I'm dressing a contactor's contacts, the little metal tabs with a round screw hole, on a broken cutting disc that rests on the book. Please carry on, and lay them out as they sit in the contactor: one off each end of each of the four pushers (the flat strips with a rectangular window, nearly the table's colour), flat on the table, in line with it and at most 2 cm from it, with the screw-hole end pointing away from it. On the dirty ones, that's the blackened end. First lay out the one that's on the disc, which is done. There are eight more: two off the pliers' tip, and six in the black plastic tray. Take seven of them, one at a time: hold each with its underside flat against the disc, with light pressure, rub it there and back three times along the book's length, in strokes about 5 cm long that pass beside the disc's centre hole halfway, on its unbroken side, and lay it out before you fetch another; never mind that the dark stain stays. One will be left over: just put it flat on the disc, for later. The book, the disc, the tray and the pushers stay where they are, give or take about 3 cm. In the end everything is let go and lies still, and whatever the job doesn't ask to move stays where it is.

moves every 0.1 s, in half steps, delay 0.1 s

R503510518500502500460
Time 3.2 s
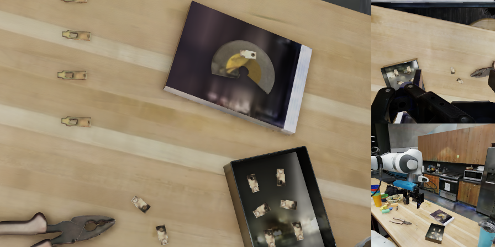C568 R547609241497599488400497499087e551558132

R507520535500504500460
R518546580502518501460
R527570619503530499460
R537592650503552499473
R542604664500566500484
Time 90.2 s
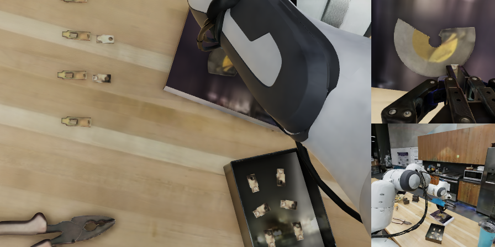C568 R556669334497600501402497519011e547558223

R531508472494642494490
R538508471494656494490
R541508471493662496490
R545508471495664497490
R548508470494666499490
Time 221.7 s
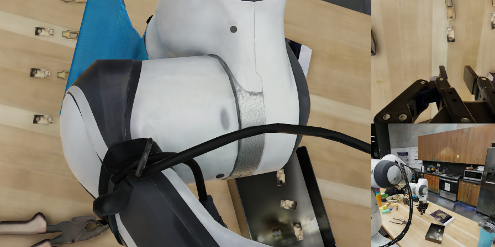C568 R531661295499600496526504597029e546545191

R663488385498588499500
R658488387498592499500
R655486392500594500500
R653484395500594500500
R649490398500590500500
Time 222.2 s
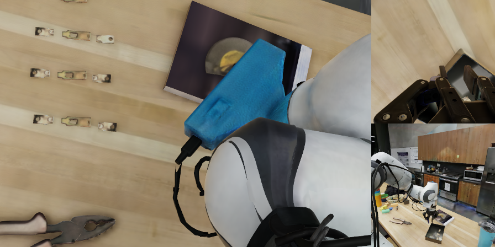C568 R560661279497600495569505572029e549544176

R645498400500586500500
R607520422500576500500
R570540444501568498500
R530548469502552497500
R506546485499538497500
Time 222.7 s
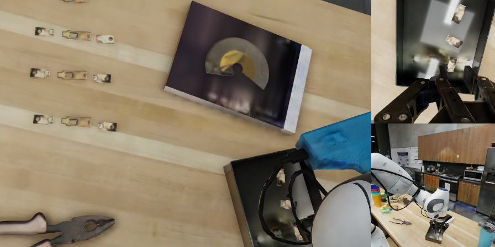C568 R583666265494600498596506527029e548544169

R499536495498524499500
R500528500498514499500
R501518503498508499500
R501514503498506499500
R501506503
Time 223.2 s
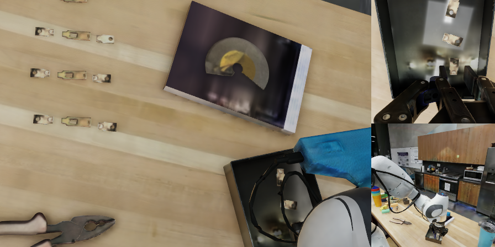C568 R583672264494600498598506520029e549544171

hold
hold
hold
hold
hold
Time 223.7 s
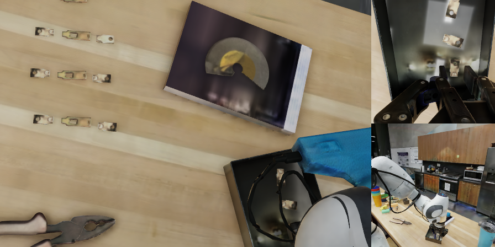C568 R583673264494600498598506519029e549544172

hold
hold
hold
hold
R502502501
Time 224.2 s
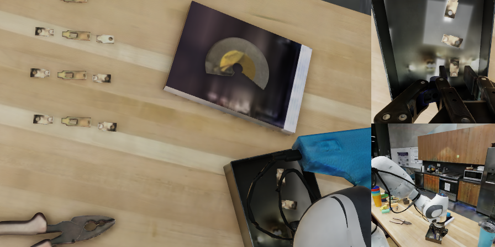C568 R583673264494600498598506517029e549544173

R501506503
R499510502
R499516502
R497520501
R498524499500498500500
R497524498
R498524496
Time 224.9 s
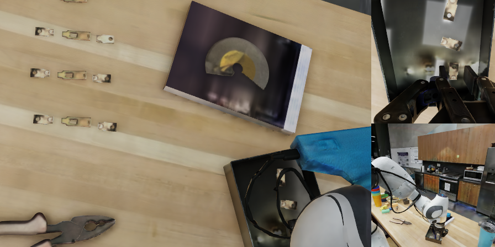C568 R583674265495600498598505517029e549544174

R496520495
R496522495
R497522493500498500492
R497524493500498500492
R497524493500498500485
R492526490497498501492
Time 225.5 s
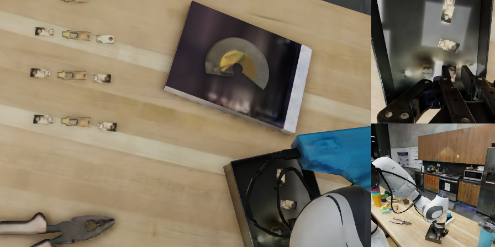C568 R584674265495600500598505517021e549544175

R492526490497496501491
R491522488e497500512
R491522488
R491522488
R491522488496496502487
